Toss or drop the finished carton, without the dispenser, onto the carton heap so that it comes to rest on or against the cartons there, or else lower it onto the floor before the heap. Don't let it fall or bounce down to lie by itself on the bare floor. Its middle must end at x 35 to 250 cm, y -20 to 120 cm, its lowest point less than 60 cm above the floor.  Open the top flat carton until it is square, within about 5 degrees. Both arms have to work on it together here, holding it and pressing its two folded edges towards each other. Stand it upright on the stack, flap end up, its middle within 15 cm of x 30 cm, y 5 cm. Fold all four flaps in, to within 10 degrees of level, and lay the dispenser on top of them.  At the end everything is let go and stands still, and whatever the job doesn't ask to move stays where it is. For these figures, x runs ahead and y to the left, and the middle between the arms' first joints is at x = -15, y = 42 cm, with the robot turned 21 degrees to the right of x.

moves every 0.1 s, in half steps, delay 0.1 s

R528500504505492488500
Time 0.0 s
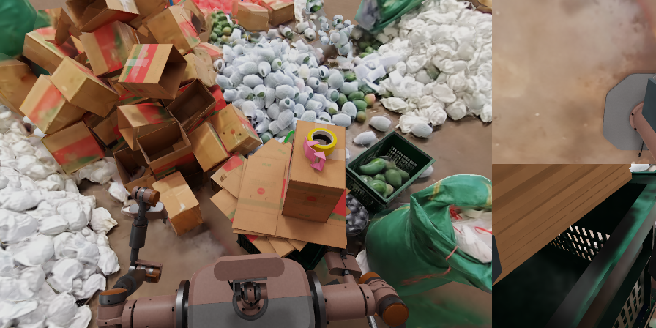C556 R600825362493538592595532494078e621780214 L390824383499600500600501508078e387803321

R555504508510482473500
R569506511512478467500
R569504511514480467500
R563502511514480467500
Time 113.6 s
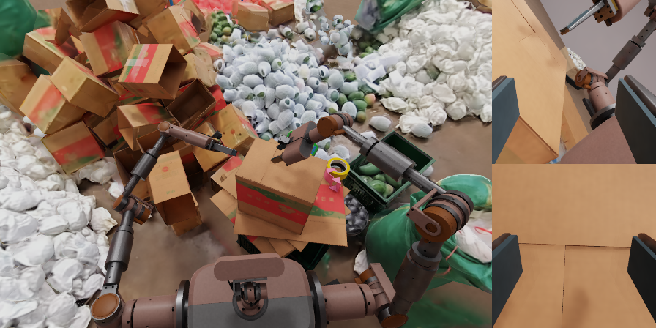C556 R529711403444580521537501593056e609638316 L488712404591501459477418448050e387736363

R547500507500496504500
R561498507500494506500
R575498510499494508500
R549500508498496506500e532510502
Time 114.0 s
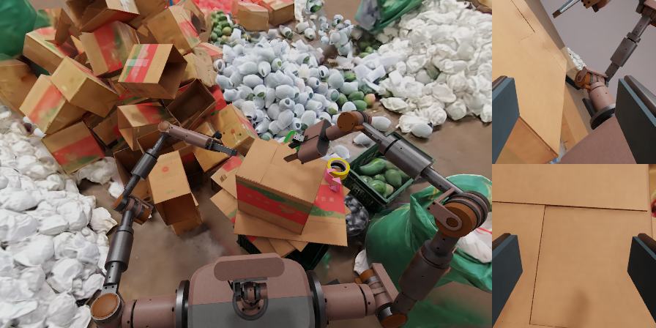C556 R538711404441578519534502594056e619641317 L488712404591501459477418448050e387736363

R547500509500496506500e528508502
R561498509500494506500
R573498513499494508500
R547498509498498506500
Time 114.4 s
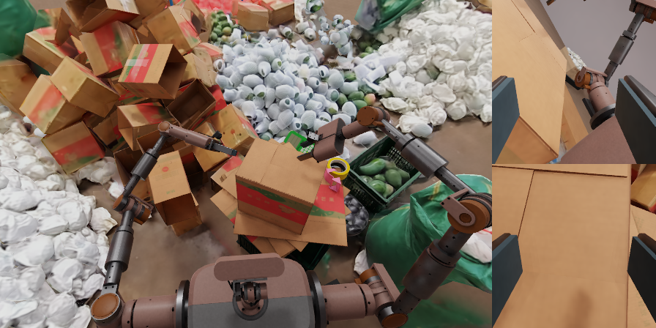C556 R550711406437576516529503596056e627643318 L488712404591501459477418448050e387736363

R547500509500498504500
R561500509500494506500
R573498513501494508500
R547500509498496506500
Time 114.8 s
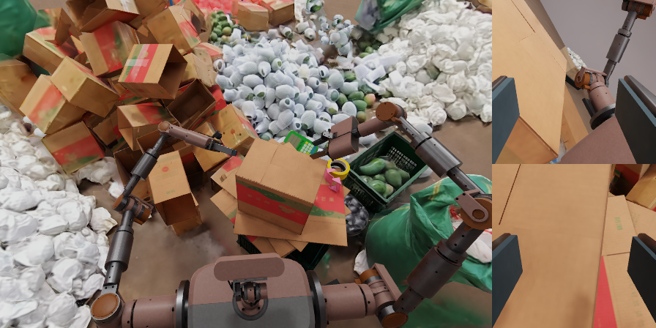C556 R563710408433573513524504597056e637648319 L488712404591501459477418448050e387736363

R545504509498496506500e521514508
R561510509500492506500e527520512
R573512513501494508500
R545508509
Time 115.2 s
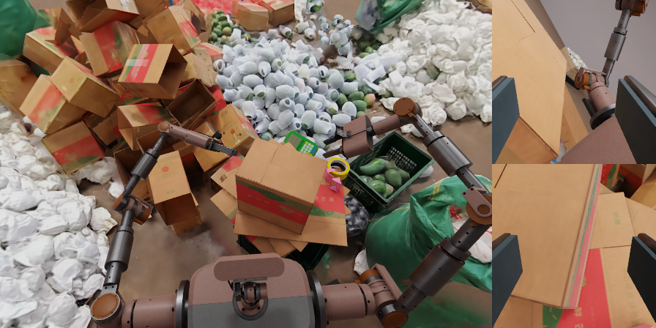C556 R574711409429570510519505598056e643653322 L488712404591501459477418448050e387736363

R543516509498496504500
R553526510498492506500
R565534515499492508500
R559542514499494508500
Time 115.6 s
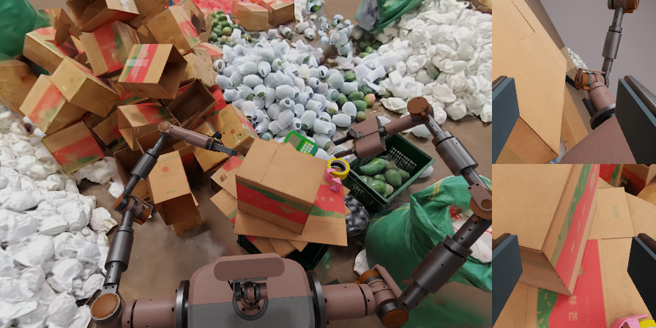C556 R585716411426567507514506599056e649659325 L488712404591501459477418448050e387736363

R553548512499494508500
R549552512501492508500
R543558513501494508500
R537562511499494508500e510536531
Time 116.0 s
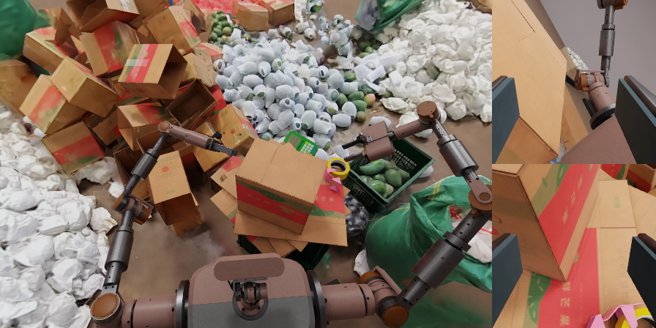C556 R595725414422563503508506599056e655667330 L488712404591501459477418448050e387736363

R533562510498494506500e507534534
R531566510496496506500
R527568508498494506500
R527568508498494506500
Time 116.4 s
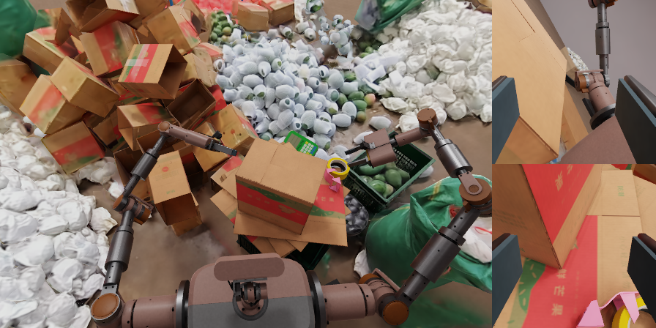C556 R601736416420560499504507600056e657674336 L488712404591501459477418448050e387736363

R525568510498496506500
R525568510498496506500
R525566508498494506500
R525568508498494506500
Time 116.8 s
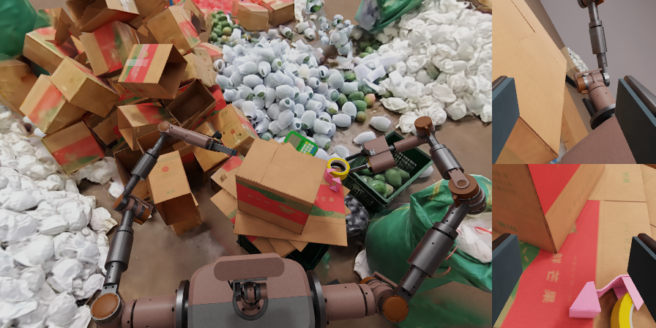C556 R607751418417556495499507600056e659685343 L488712404591501459477418448050e387736363

R525568510498496506500
R523562510498496504500e487546539
R515540507e486528527
R510534503500498502500
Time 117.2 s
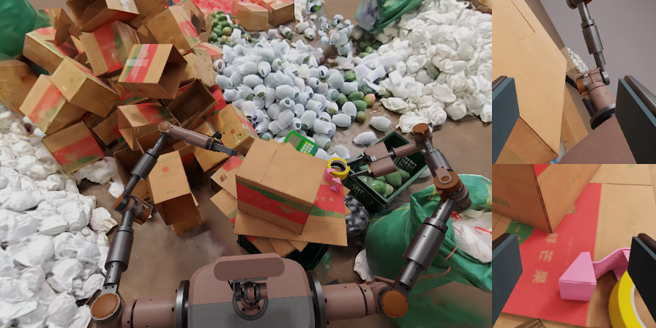C556 R612764419415553492495507600056e658695350 L488712404591501459477418448050e387736363

R512534503500496504500
R510528505
R508526505
R506520504500498502500
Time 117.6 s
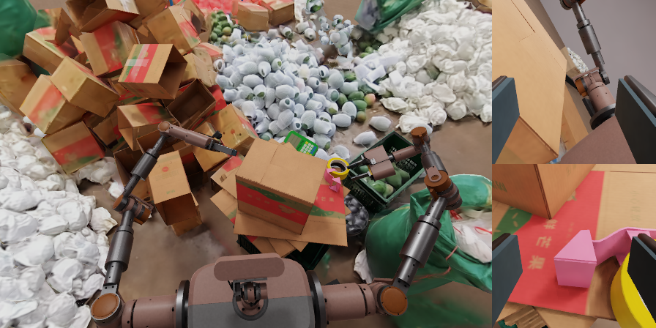C556 R615770420415551491493507600056e657700354 L488712404591501459477418448050e387736363

R504516502
R504514502
R504512502
R504510502500498502500
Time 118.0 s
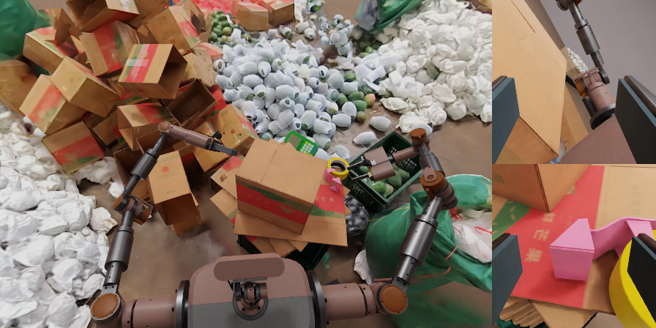C556 R616773420414551490493507599056e656704356 L488712404591501459477418448050e387736363

R504510502
R502510502
R500506502
hold
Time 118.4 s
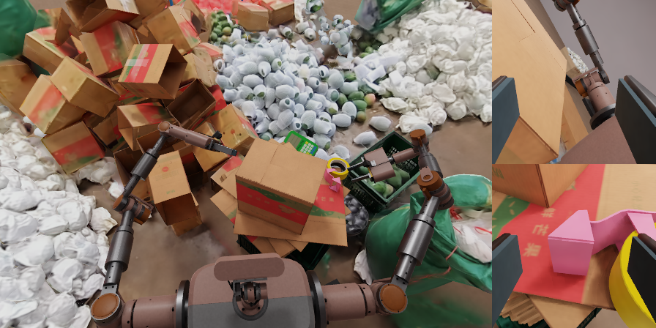C556 R616775421414550489492507599056e655706357 L488712404591501459477418448050e387736363

hold
hold
R490526495
R479554488
R479556484
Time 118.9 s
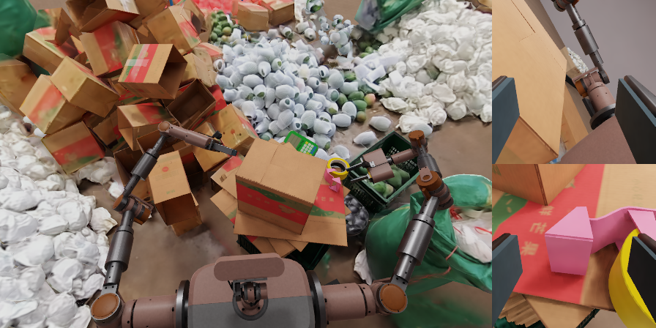C556 R615778420414550490491506599056e655707357 L488712404591501459477418448050e387736363

R471550486
R463548489
R457542491
R455534493
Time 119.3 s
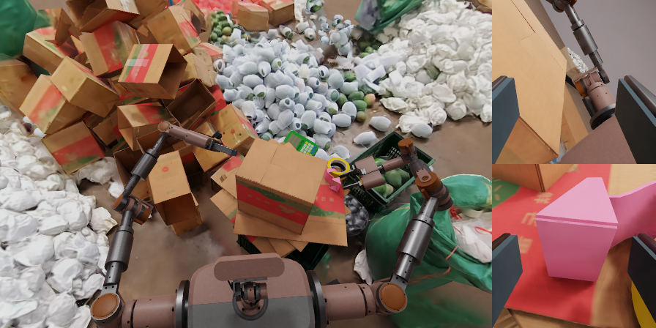C556 R609788418414550490492506599056e656709357 L488712404591501459477418448050e387736363

R472518496
R492504499498500500475
R500500500498500500475
R500500500500500500490
